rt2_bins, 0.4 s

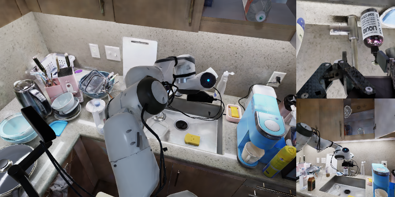R 816 9 235, 72 16 -68, -20 98 1, 55. Camera -107 -10 977, 67 23 -70, 33 -95 0

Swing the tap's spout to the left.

0 135 169 128 128 127 117 93
